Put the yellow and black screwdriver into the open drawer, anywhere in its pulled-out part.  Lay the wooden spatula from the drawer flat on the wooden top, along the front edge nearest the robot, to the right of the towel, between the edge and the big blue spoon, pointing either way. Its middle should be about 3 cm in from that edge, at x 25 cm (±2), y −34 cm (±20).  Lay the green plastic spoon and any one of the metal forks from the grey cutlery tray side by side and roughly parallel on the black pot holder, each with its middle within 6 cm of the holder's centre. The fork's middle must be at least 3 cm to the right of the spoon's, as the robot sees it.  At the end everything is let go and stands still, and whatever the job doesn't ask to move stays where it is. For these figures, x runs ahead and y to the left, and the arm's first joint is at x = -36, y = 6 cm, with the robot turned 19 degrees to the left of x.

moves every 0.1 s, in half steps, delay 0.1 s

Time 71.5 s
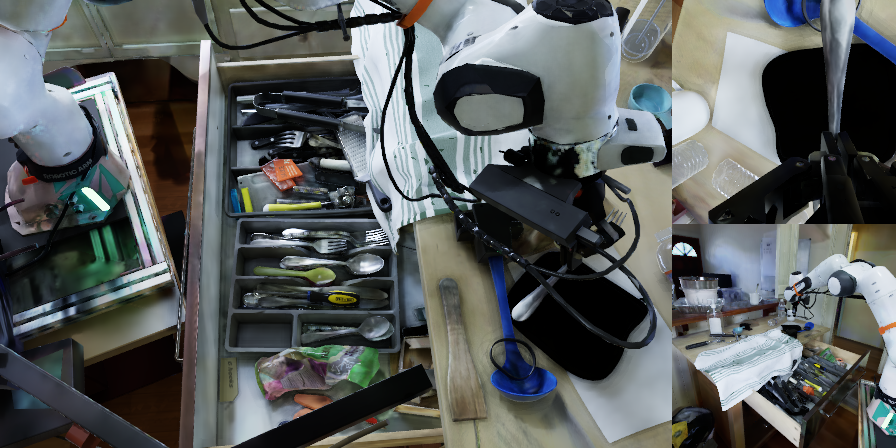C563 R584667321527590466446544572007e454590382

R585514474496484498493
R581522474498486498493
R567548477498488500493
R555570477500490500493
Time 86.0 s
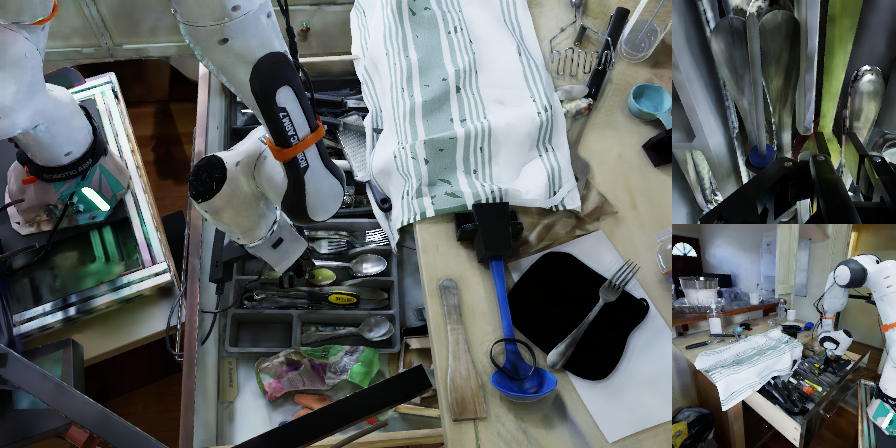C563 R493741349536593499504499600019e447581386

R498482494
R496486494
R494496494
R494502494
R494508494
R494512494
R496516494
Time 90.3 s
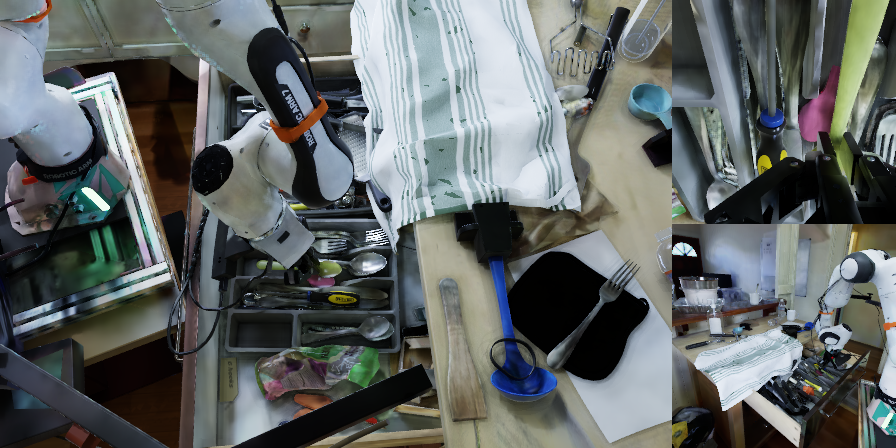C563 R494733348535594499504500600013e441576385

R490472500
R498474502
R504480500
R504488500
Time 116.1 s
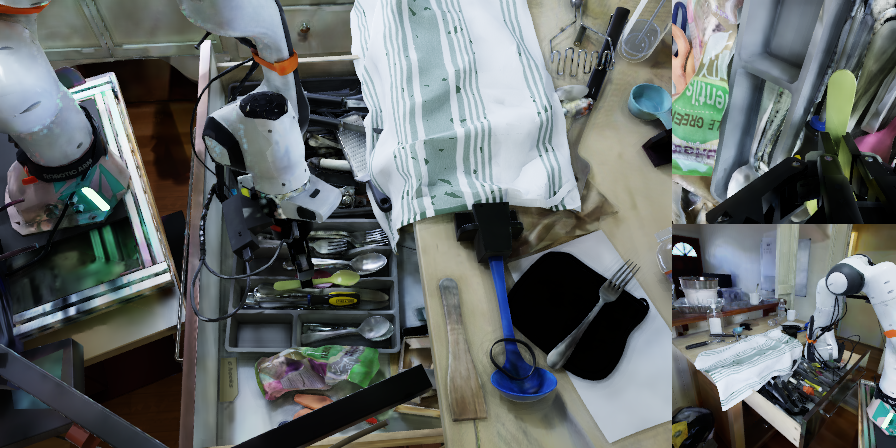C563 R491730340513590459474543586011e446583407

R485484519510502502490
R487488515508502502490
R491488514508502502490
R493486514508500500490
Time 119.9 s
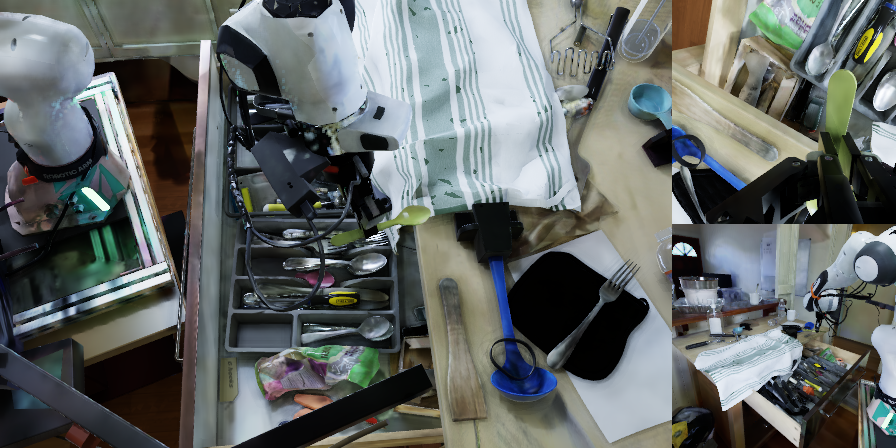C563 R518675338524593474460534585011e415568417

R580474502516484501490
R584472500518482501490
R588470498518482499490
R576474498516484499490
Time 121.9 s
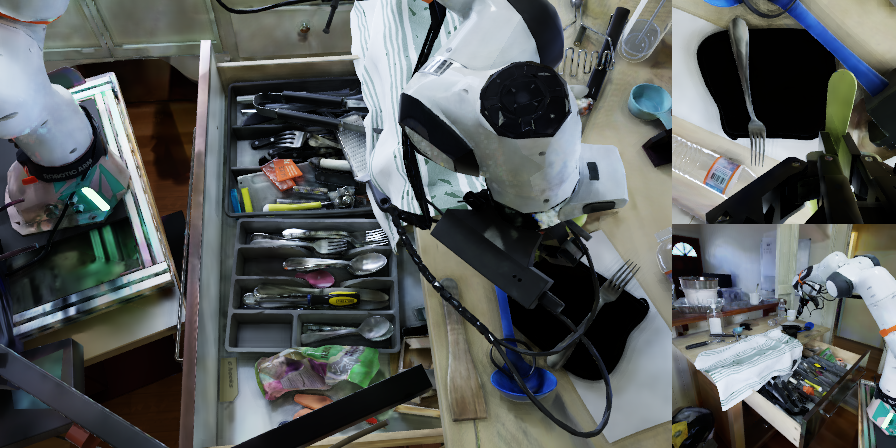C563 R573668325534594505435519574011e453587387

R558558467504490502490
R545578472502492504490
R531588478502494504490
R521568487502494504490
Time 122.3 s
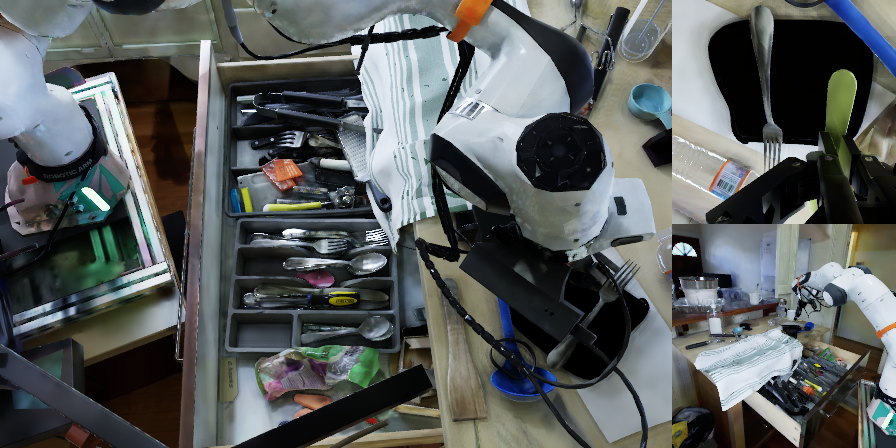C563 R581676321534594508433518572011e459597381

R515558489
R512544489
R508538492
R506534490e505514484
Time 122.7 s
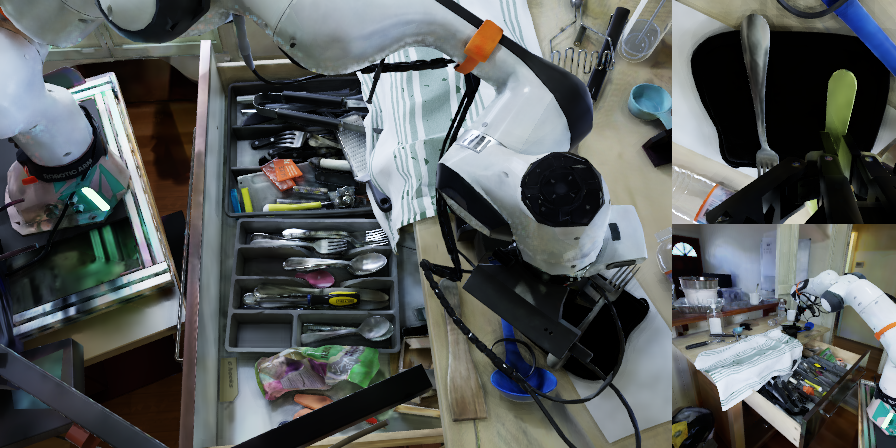C563 R582686320532594510431516571011e463604378

R506530490e503510484
R505524488
R503520486
R501518486
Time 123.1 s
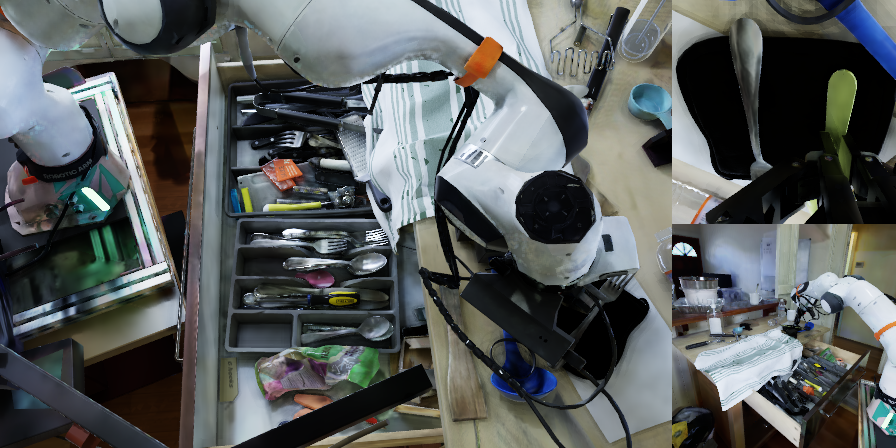C563 R583691320533594512431515571011e463606377

R501518488
R501520488
R501516488
R501510488
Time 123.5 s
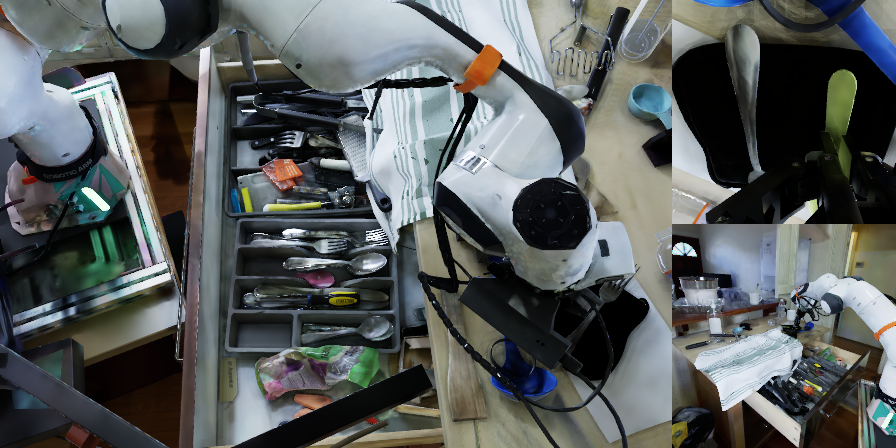C563 R583693320533594511431515571011e464606376

R501504488
R504500490496500500515
R502500490496500500515
R500500494496500500515
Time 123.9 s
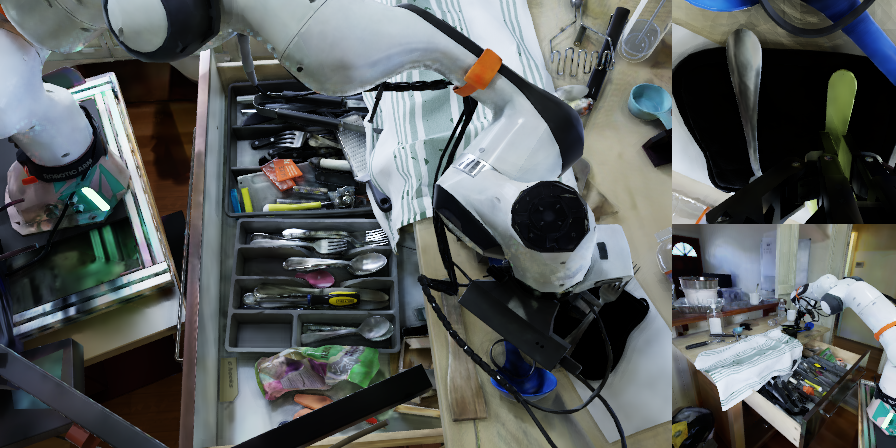C563 R583694319533594511431516570016e464607376

R500502496498500500505
hold
hold
hold
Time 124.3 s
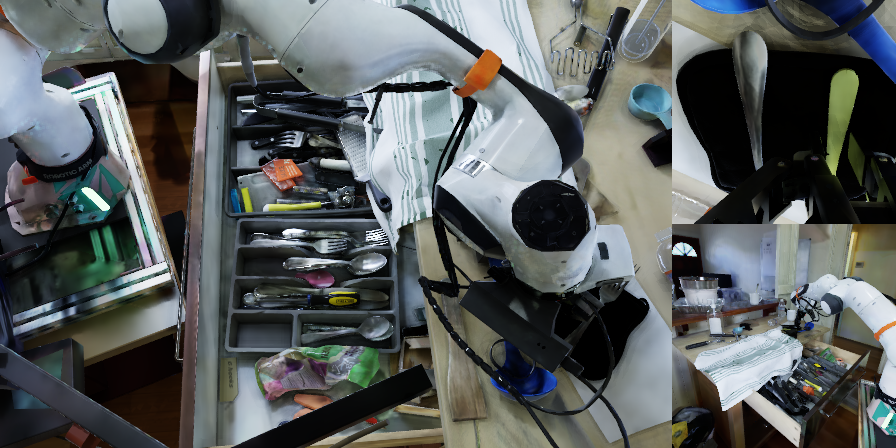C563 R583694319533594510431517570026e464607376

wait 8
R486464497
R474430493
R452390494
R430364499
R401356513506500504500
R381360528508500506500
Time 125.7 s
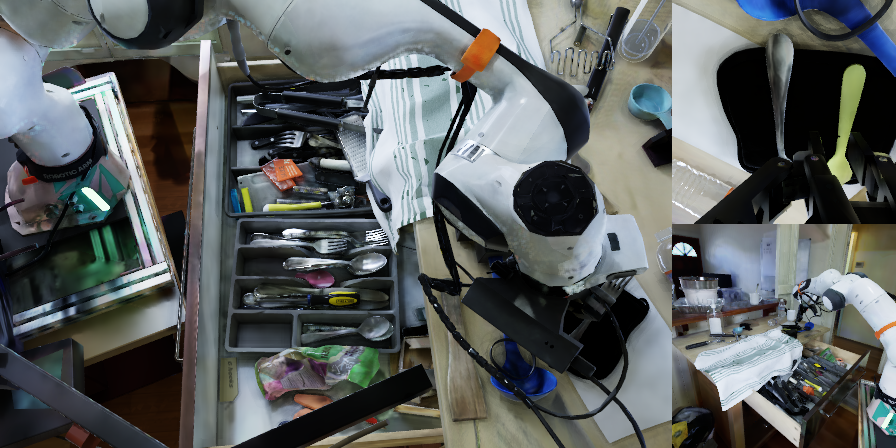C563 R581681314535594506431521570026e461601376

R397406533510500506500
R392414539510498506500
R388416537510498506500
R406440535508498506500
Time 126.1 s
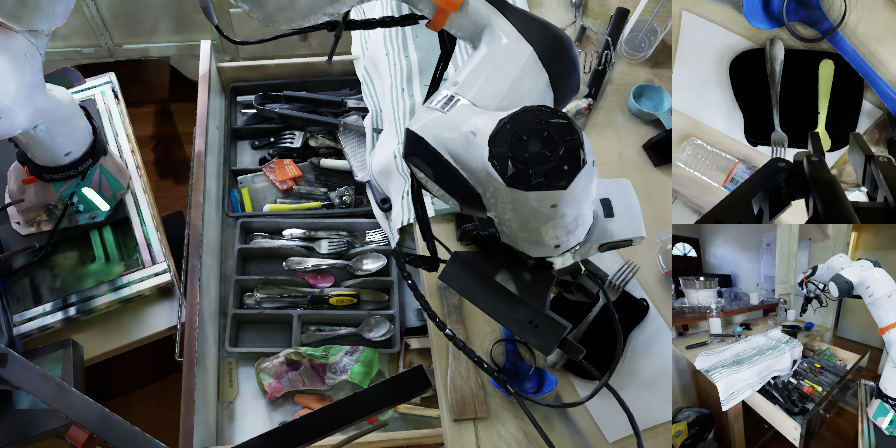C563 R571664315535594506432521570026e452587380

R426460534510498504500
R446484533510498504500e456456504
R459500526508498506500
R467504522506498504500
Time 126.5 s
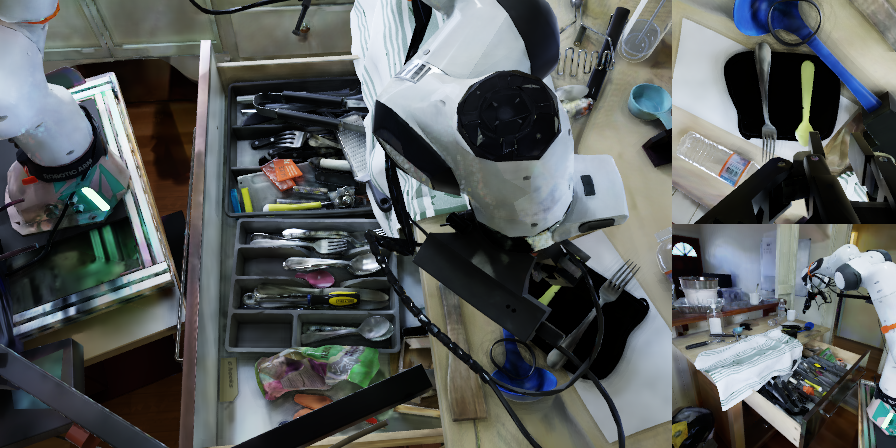C563 R564657316534594506432520570026e446580382

R475502521508498504500
R479498519506500502500
R485494515
R490494510
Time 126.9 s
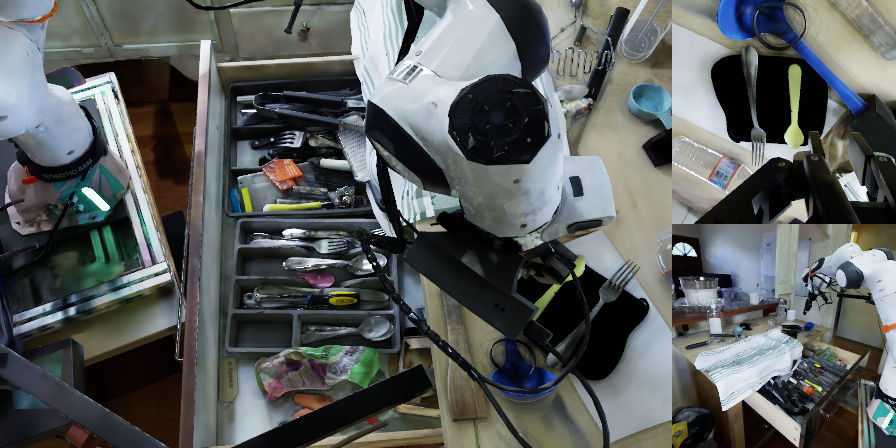C563 R562658318533594509431518570026e444579382

R496496504
hold
hold
R504502496
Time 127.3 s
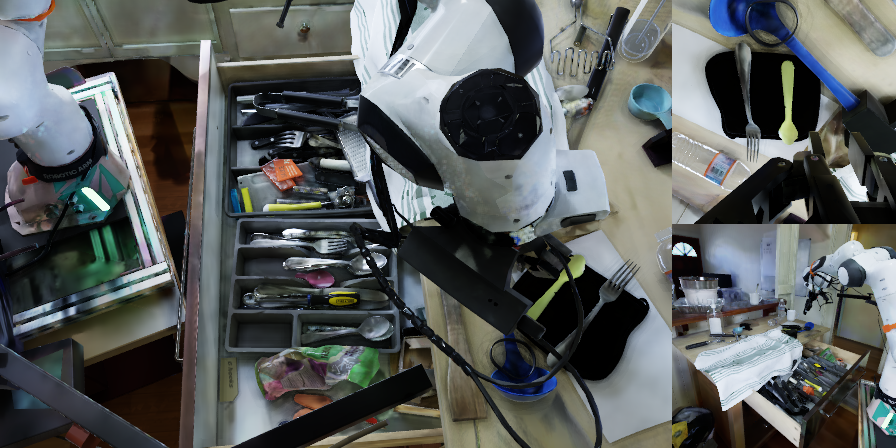C563 R560657319533594510431517570026e443577382

R504502496
R504502496
R504502496
R504502496
R504502496
R504502496
R504502496
R504502496
R504502496
R504500496
R504500496
R504498496
R502498496
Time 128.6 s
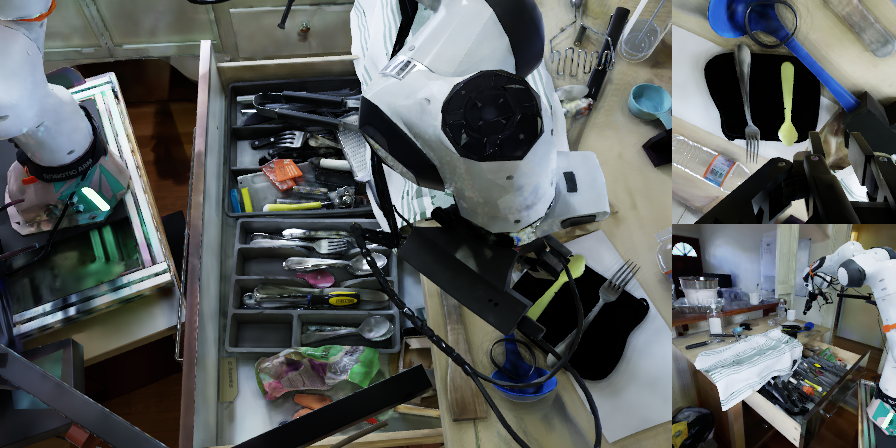C563 R560658319533594510431517570026e443577382

hold
hold
hold
hold
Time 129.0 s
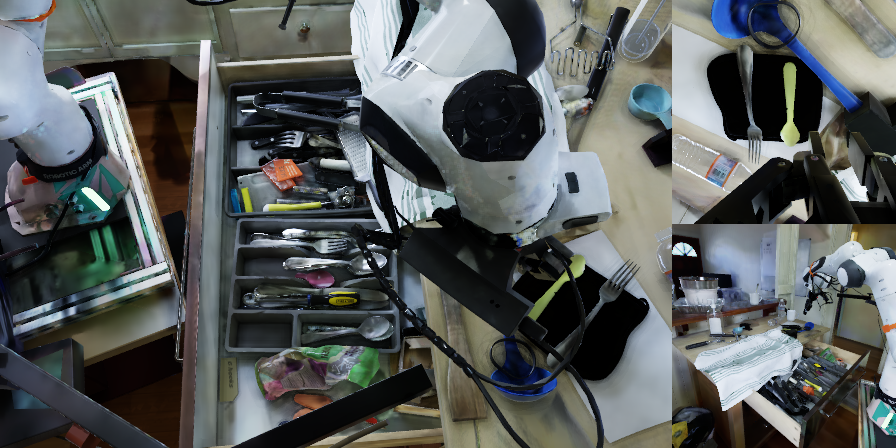C563 R561658319533594509431517570026e443578382

done
